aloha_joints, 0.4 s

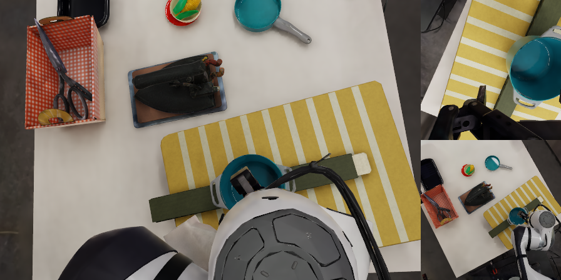R joints -16 -15 -11 -138 0 125 28, 414 -207 265, 4 3 -100, 81 58 5, 88. Camera 441 -209 784, 16 18 -97, 3 -98 -18
[-0.287, -0.258, -0.189, -2.404, -0.004, 2.182, 0.488, 1.00]

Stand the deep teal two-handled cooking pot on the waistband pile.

done
